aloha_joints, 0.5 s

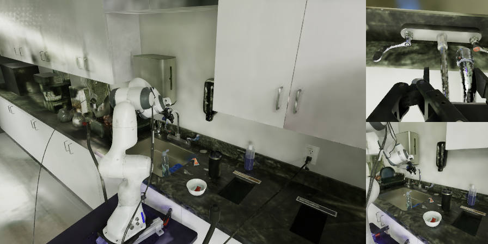R joints 32 14 -9 -111 -28 154 47, 674 264 377, 56 -3 -83, 4 100 -1, 60. Camera -609 -746 1048, 76 52 -38, 57 -82 0
[0.559, 0.247, -0.160, -1.942, -0.485, 2.681, 0.814, 0.68]

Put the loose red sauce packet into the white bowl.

[0.559, 0.247, -0.154, -1.941, -0.482, 2.679, 0.814, 0.68]
